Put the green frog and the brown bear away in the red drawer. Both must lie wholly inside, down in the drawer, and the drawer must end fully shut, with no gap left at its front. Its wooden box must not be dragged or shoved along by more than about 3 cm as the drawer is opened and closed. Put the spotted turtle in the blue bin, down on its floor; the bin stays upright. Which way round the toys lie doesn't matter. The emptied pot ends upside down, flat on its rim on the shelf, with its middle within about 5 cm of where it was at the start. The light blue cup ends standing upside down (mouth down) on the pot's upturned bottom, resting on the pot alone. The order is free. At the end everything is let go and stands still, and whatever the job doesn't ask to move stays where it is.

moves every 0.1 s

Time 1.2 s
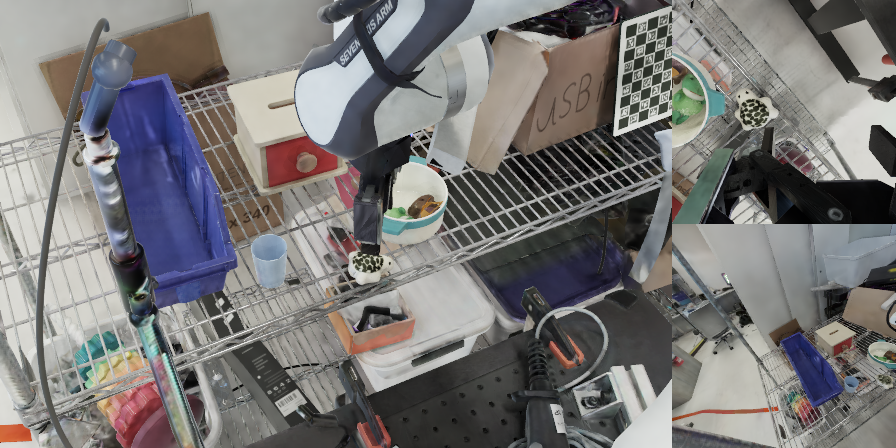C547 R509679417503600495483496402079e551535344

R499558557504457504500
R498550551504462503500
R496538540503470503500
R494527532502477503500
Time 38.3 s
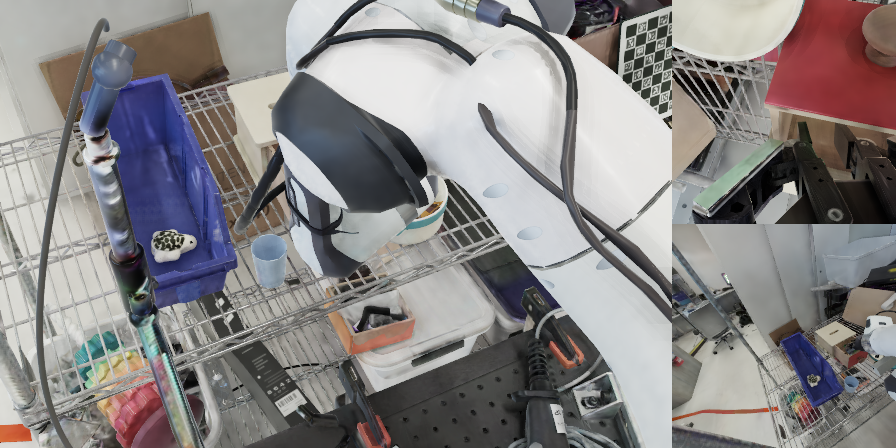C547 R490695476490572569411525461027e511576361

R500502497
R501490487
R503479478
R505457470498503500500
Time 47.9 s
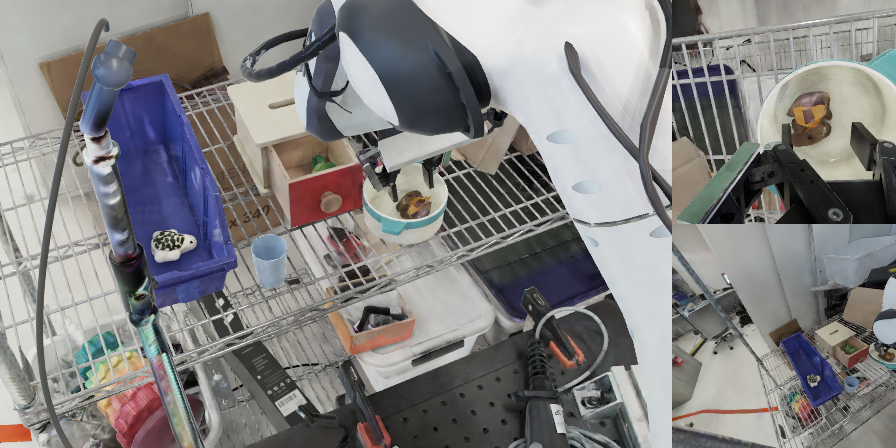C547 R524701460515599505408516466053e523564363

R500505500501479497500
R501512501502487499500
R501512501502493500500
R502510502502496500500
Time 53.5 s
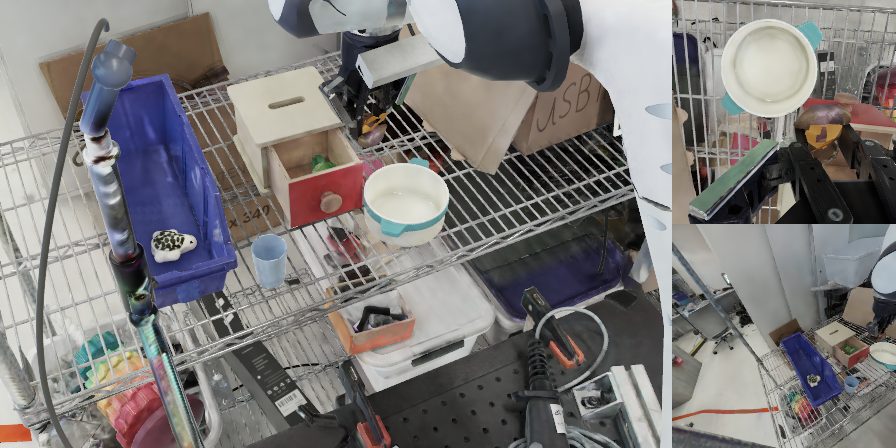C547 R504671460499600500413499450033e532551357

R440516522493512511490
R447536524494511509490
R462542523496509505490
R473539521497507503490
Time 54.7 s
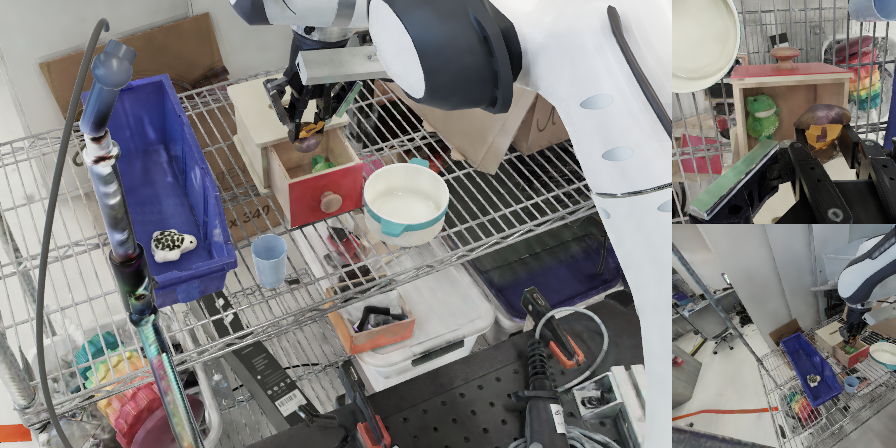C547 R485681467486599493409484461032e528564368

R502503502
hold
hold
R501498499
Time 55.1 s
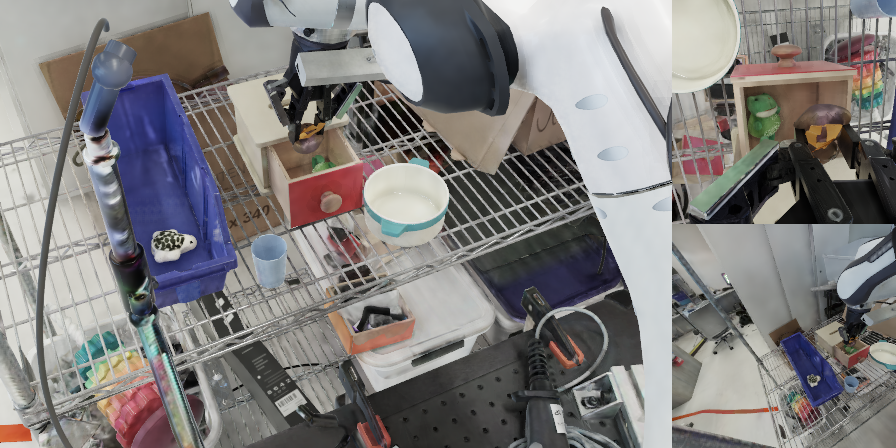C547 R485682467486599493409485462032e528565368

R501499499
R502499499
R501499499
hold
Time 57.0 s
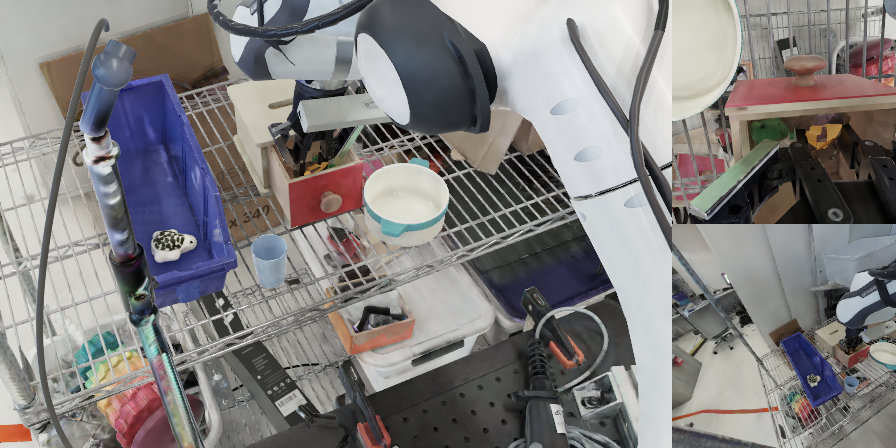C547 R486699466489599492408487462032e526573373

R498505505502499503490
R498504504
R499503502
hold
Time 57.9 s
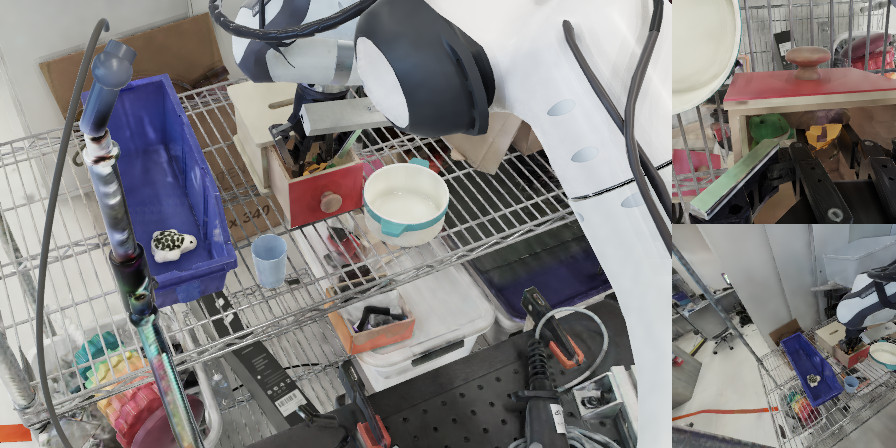C547 R485701467486599494409485461032e526574373

R500499499500500500510
R500499499500500500511
hold
hold
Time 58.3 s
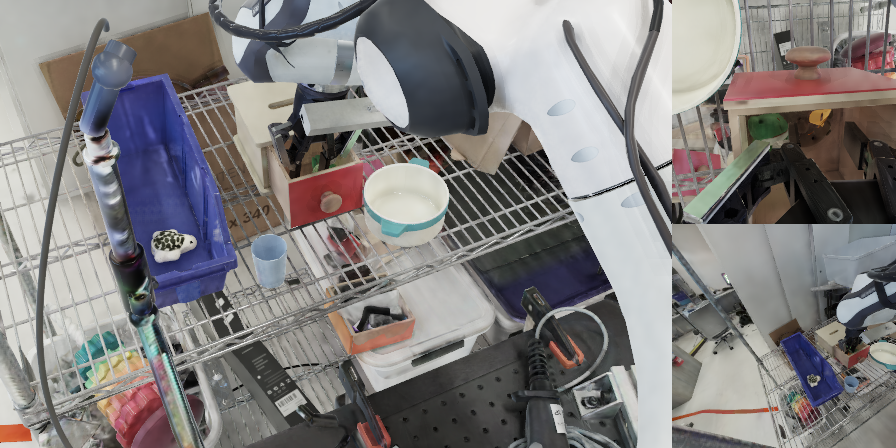C547 R485701467486599494409485461042e526574373

hold
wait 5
R505484495
R510469491
R511453494501500498500
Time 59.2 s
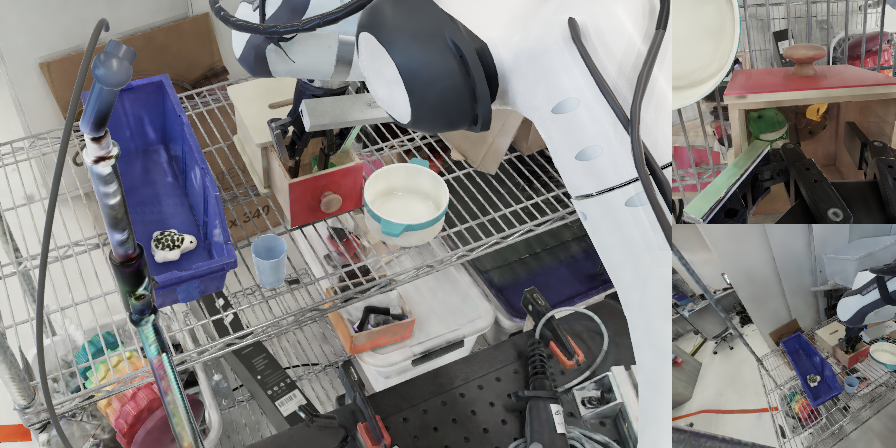C547 R485697468485599495409484461042e526572372

R513442496503500495500
R515450493505500492500
R514463488506501489500
R513481485504502490500
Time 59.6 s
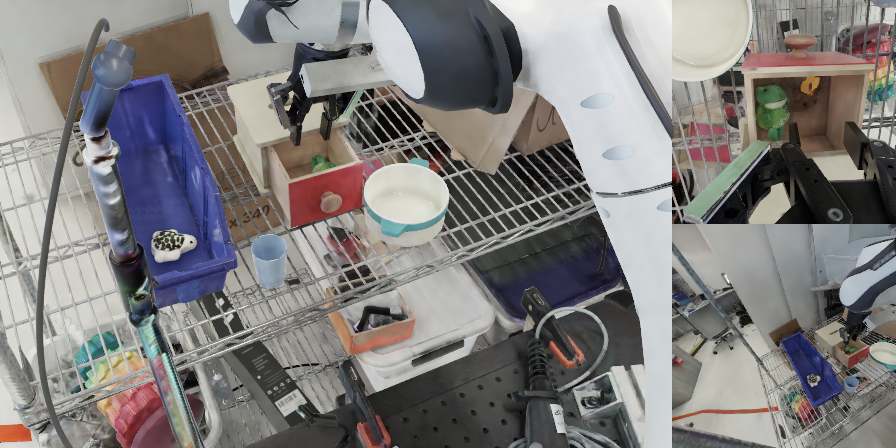C547 R486684469487599500409488459042e528564368

R511494487503502492500
R511500491501502494500
R513501495501502495500
R513499497501502495500
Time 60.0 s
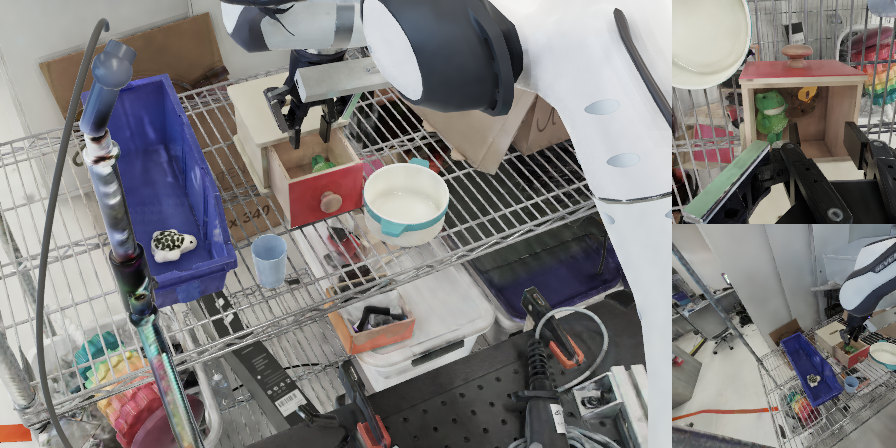C547 R486683466490600501409492459042e527562365

R511498498501502495500
R507497497501502497500
R503497497
R501498498
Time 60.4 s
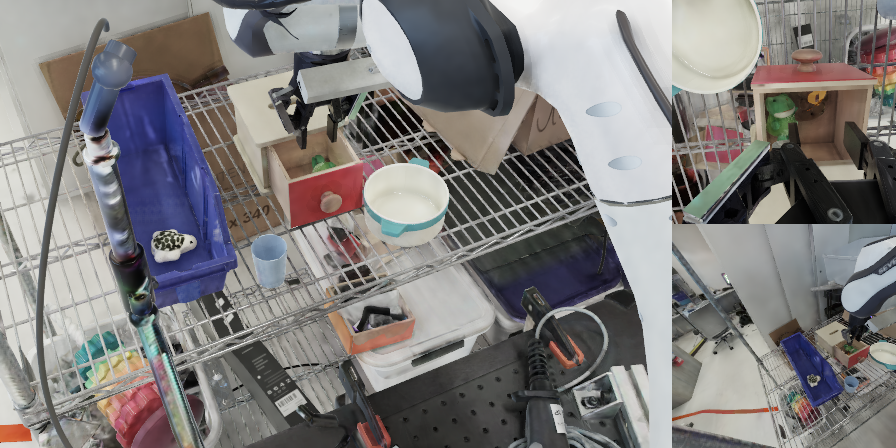C547 R489682466494600503408495461042e526561364

hold
hold
hold
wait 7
R503503494507500502500
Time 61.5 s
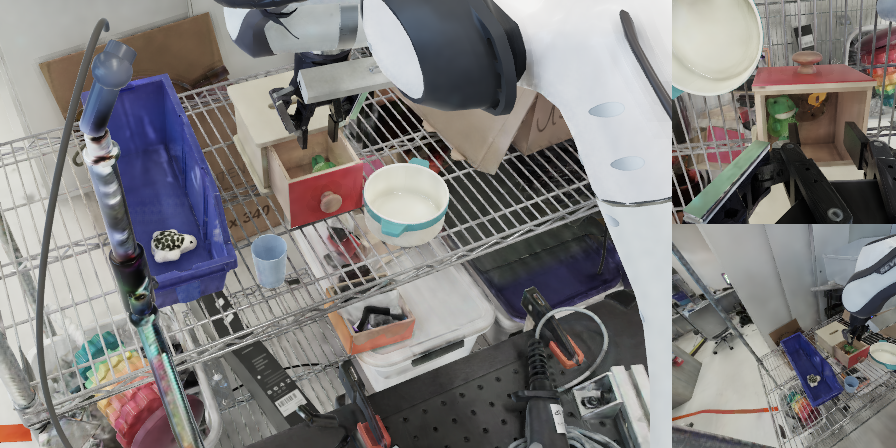C547 R489682466494600504408496461042e527560363

R506505487515500505500
R509507473524500509500
R508504467520499508500
R511503459522499510500
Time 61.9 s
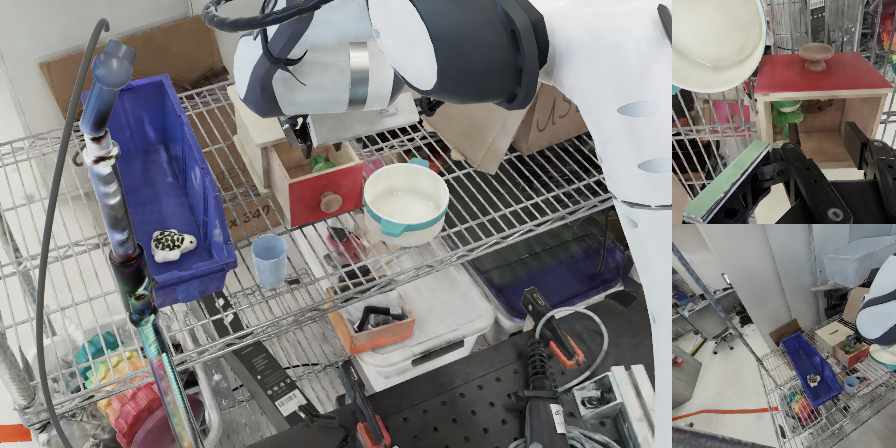C547 R490685465489597523408499462042e527556360

R512497465517499507500
R514501469518499507500
R514499477514499506500
R516505478519499507500
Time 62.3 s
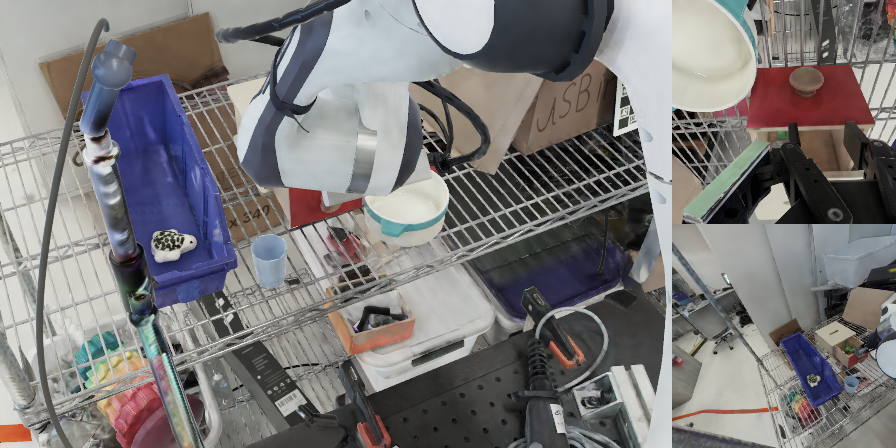C547 R492687456481588544408500461042e533553360

R514520487514499505500
R512536493509499503500e527532544
R502538510504499502500
R492533525
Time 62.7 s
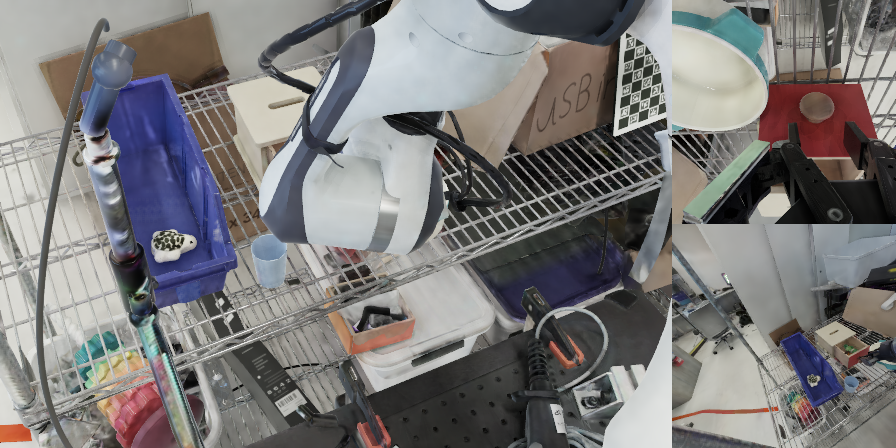C547 R495693452479583552408502460042e541557370

R482520542
R475510554
R475507558
R476508557
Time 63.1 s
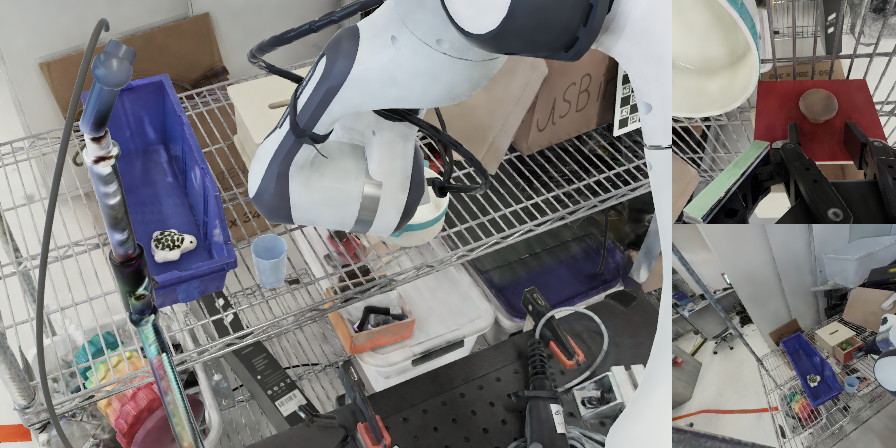C547 R490695464477582553408500460042e538563373

R480509548
R484510539
R488511532
R490511528
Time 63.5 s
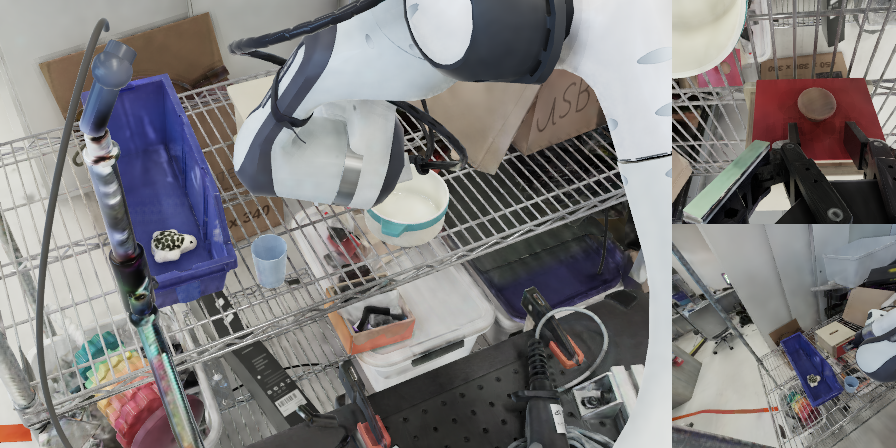C547 R486694474477582553408500460042e533567373

R494511521
R496510515
R498510510
R499509508
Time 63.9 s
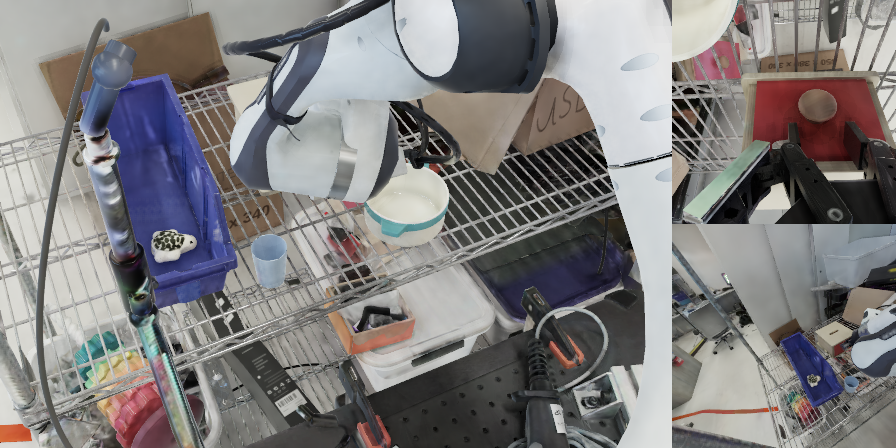C547 R484695477477581554408501460042e532569374

R499509507
R499508506
R499507506
R500505504
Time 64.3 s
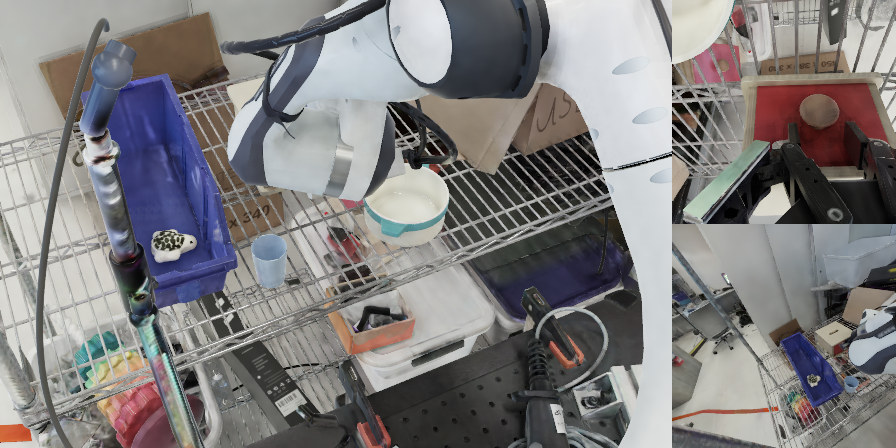C547 R484697478477582553408500461042e531571374

R500503503
hold
hold
hold
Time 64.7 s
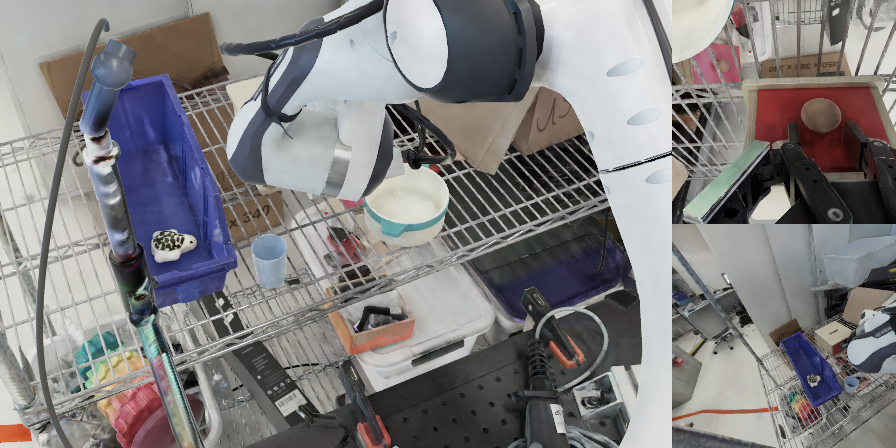C547 R484697479478582552408500461042e531572374

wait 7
R509494484499503499500
R517490470498506499500
R534489447495518498500
R548488429492529498500
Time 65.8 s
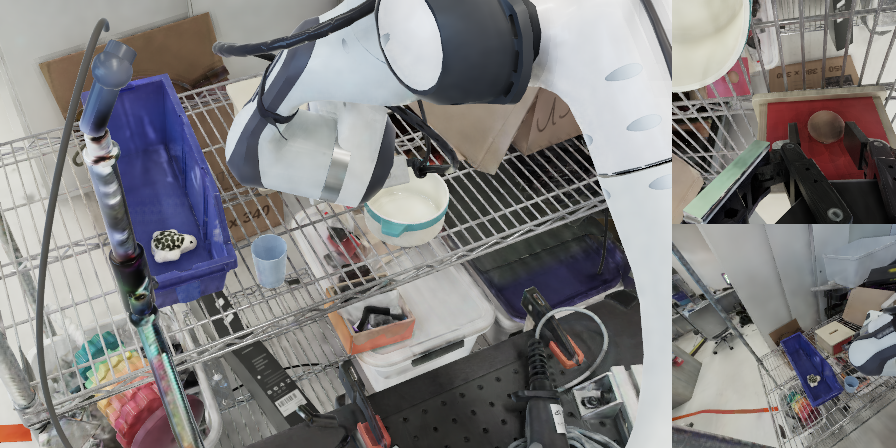C547 R487697475481583552406500466042e529570372

R556487419490536498514
R556487414488538499514
R553488420489538501511
R552491427489538501500
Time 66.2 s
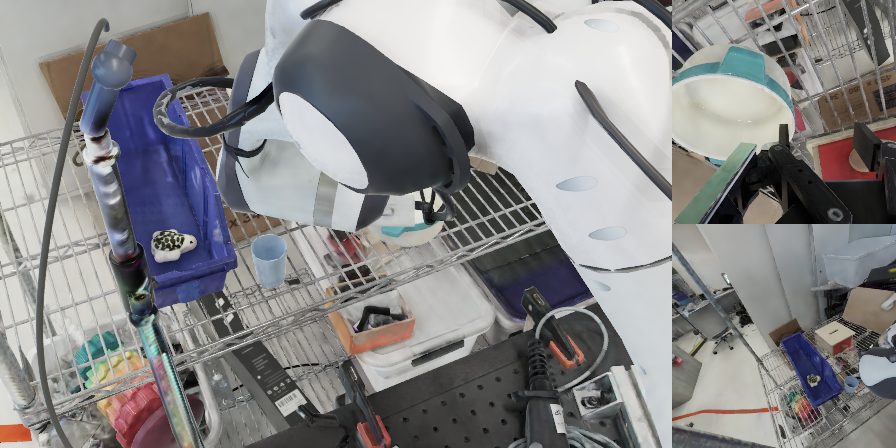C547 R503694452502589545400500504057e512561348

R547495442491532501500
R542498454493526501500e490490460
R531501471496517500500
R523503483497511500500
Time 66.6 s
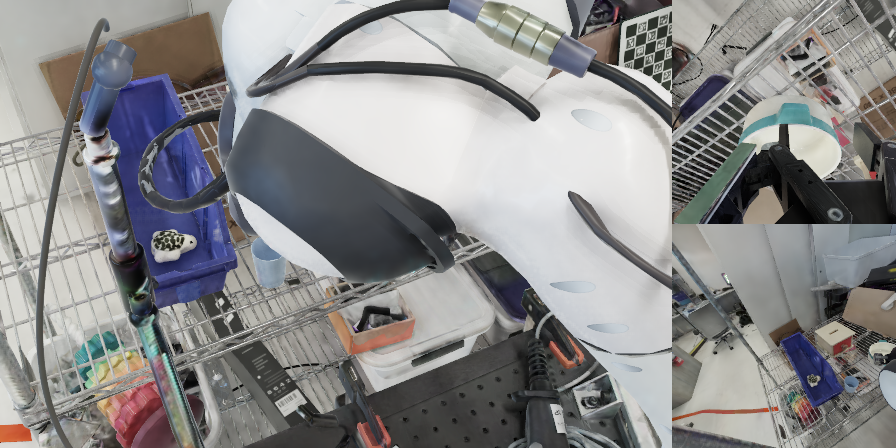C547 R511693440511592538404500527057e506559334

R515503490498506500500
R511502494499504500500
R509502494499503500500
R508502494499503500500
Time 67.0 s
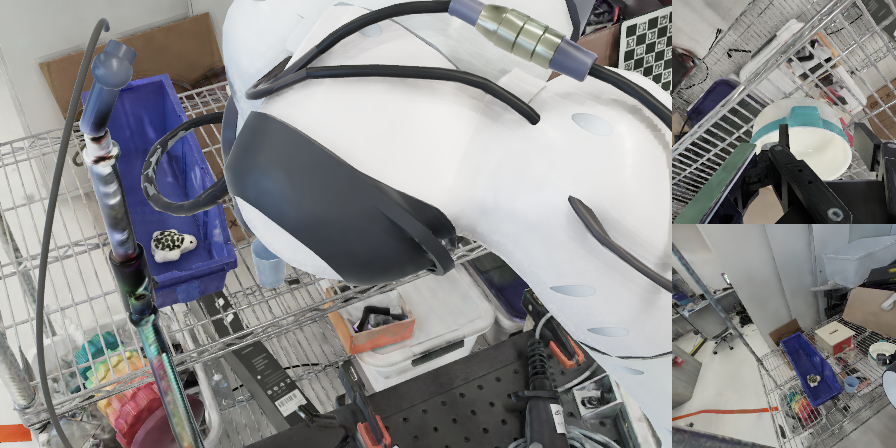C547 R513693439512592537404500530057e506559333

R507501495
R504500497
R501499498
hold
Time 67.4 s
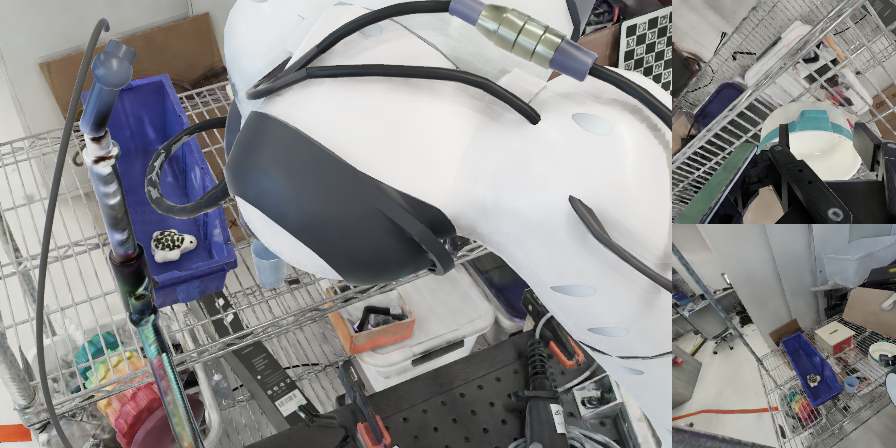C547 R515694438513592537405501531057e506559333

R499498500
hold
hold
hold
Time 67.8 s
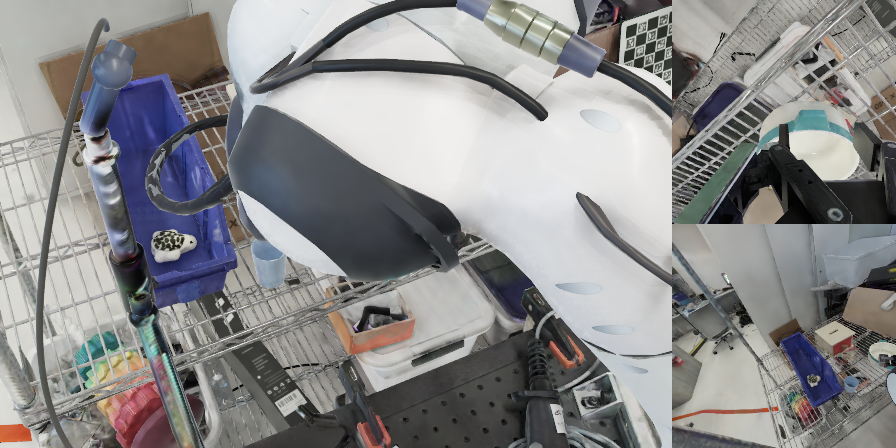C547 R514693438512592537405500531057e507558334

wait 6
R501510503500501499500
R502519505500502499500
R503527508
R503532512
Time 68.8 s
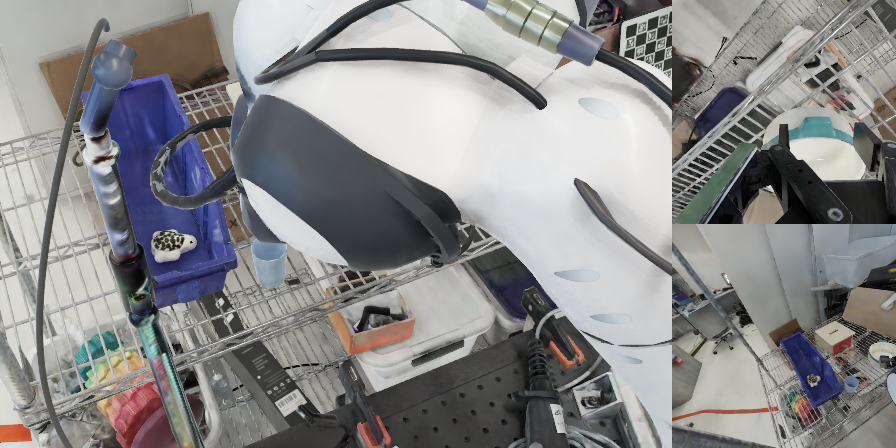C547 R515696438512593535405500532057e507559336

R503531515
R502529516
R501522513
R499516510
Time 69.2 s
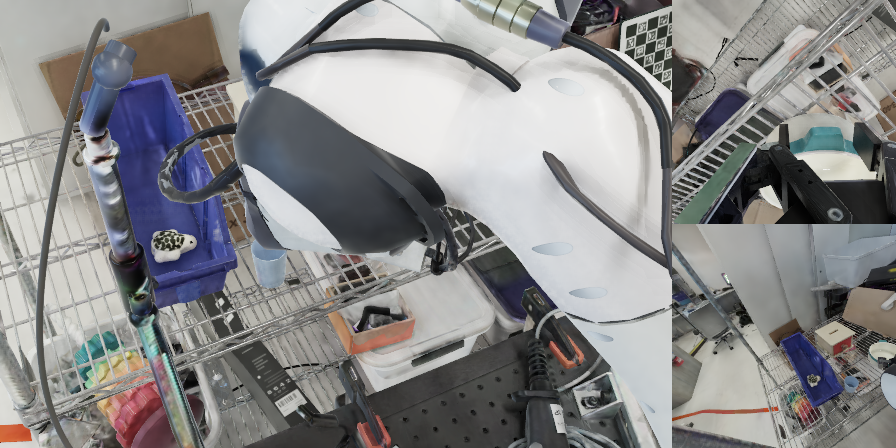C547 R517702440513593535406501533057e507562341

R498512508
R497509506
R498509505
R499508505
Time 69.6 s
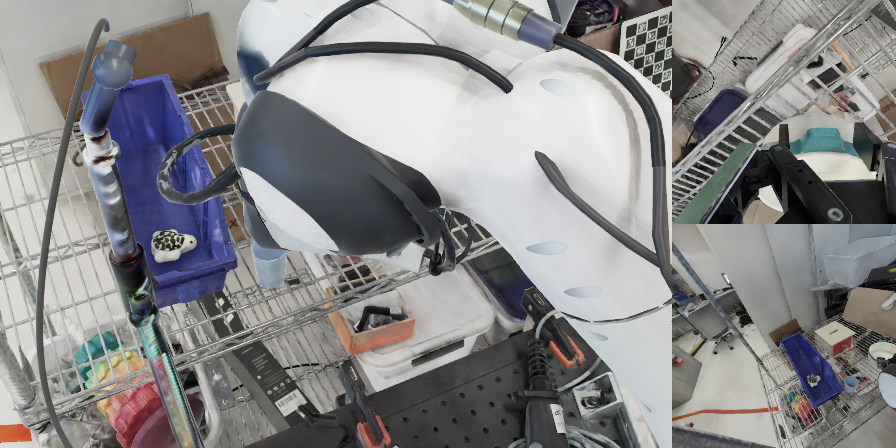C547 R516703441513593535406501533057e506564342

R500508505
R500506504
R500504503
hold
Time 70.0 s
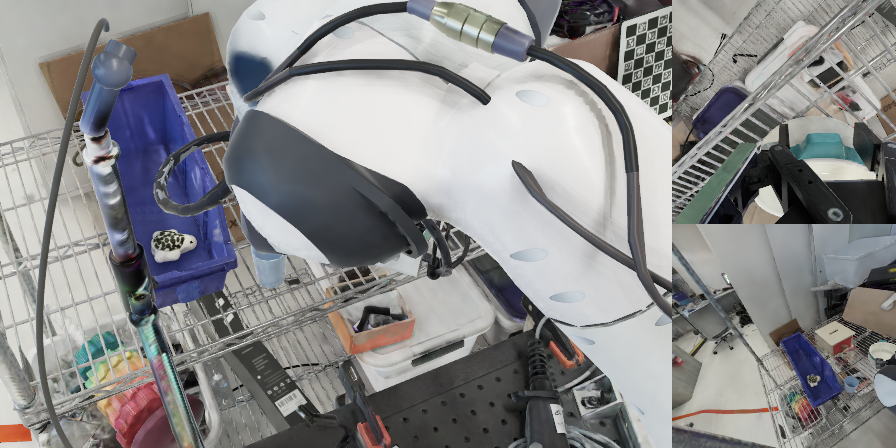C547 R516705442514592536406501533057e504566342

hold
R500498499
R500497499
R500498498
R499498498
R499498498
R499498498
R499498498
R499498498
R499498498500500501460
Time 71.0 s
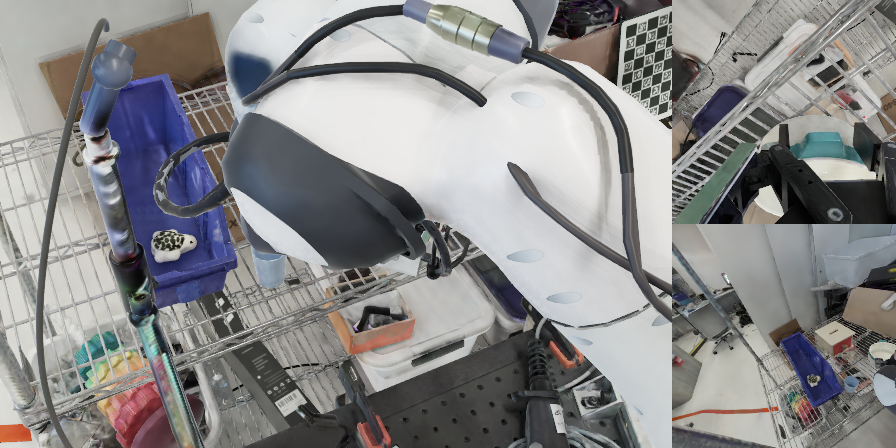C547 R516705443514592537406501533055e504567342

R500498498500500501460
R500499498500500501460
R501499498500500500460
R502500498500500500468
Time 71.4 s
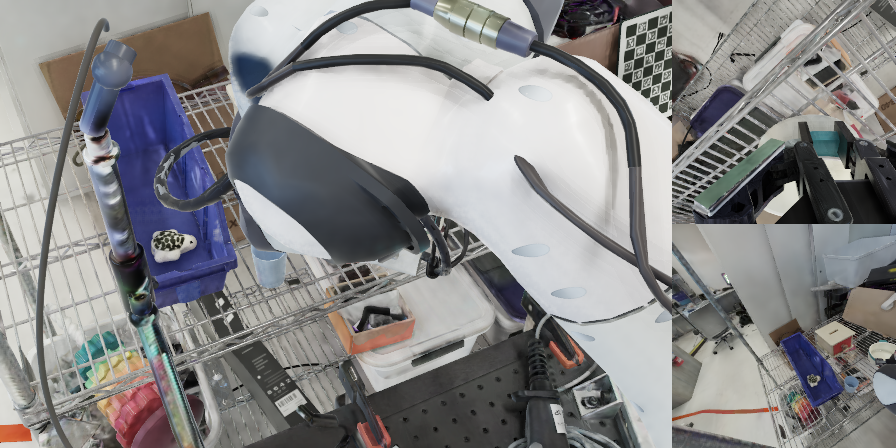C547 R516705442513592537406500533026e505566343

R502500498500500500475
R501500498500500500475
R501500499500500500475
hold
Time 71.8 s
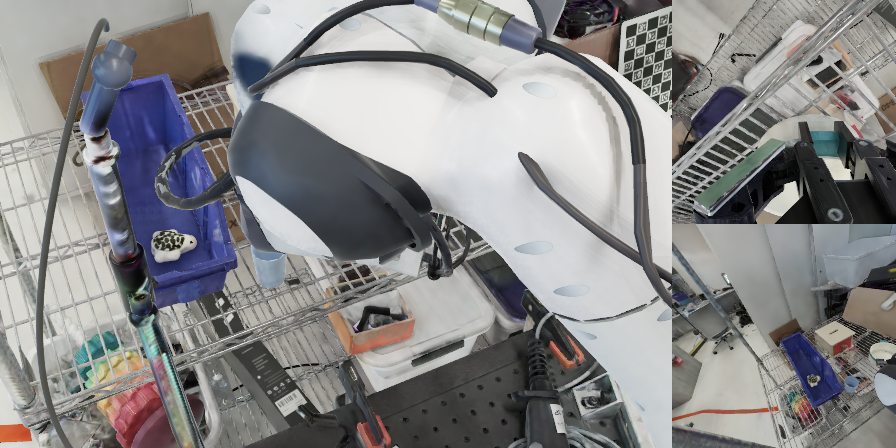C547 R516705442513592537406501533025e505565342

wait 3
R502484495
R504468490
R504442491
R501423490
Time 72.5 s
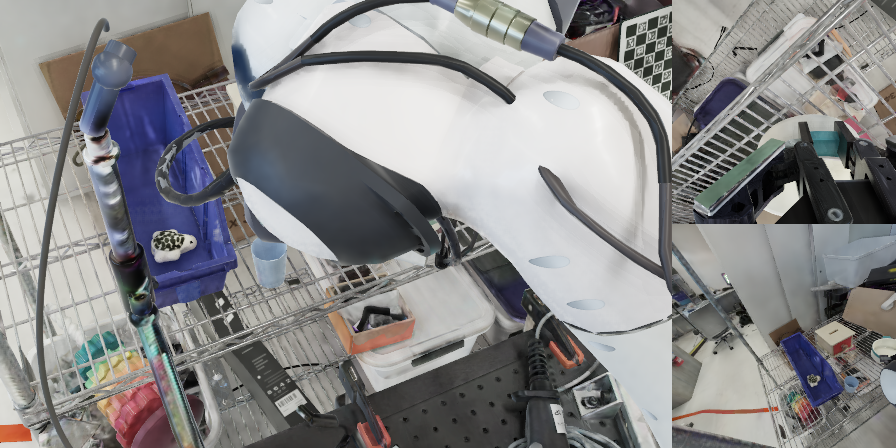C547 R518696442514591539405501532025e506561338

R496420493493506504490
R494424495487513508490
R493444501479522513490
R494460510474530516490
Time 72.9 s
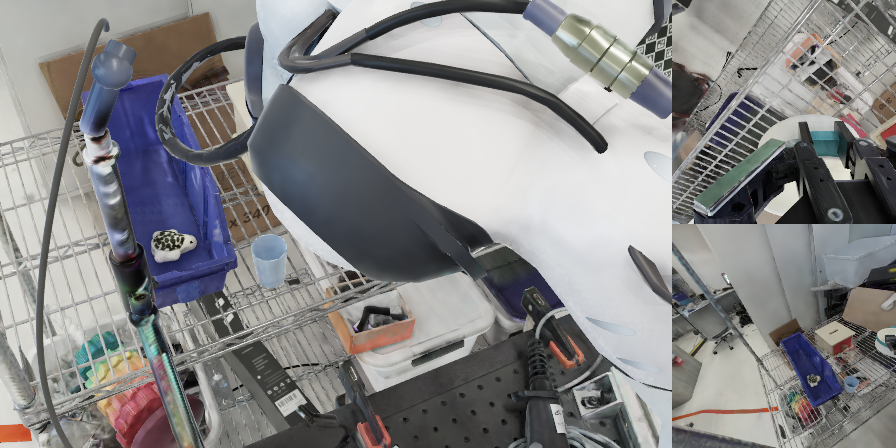C547 R516677440508597523410496544025e512551328

R493472518470533520490
R493477525469534522490e526503561
R493481527469533525490e530508568
R489485526469532528490
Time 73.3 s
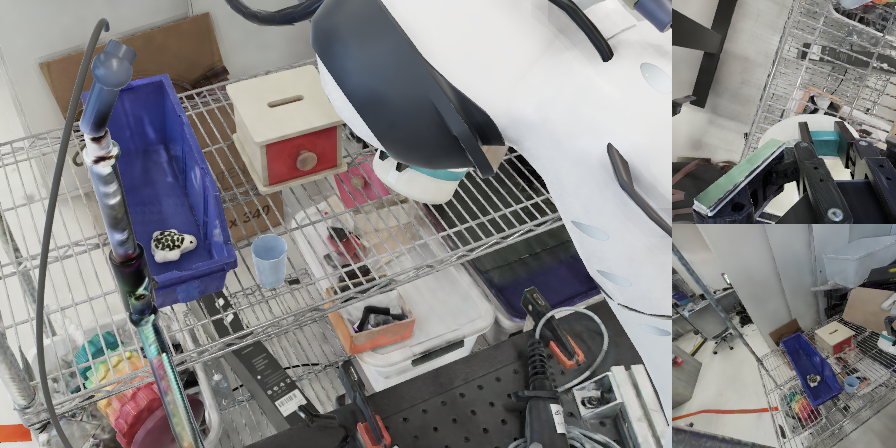C547 R515671445484598493430494571025e521550343

R485489524470530531490
R484494522470529533490
R485502521471526534490
R487510519471525535490
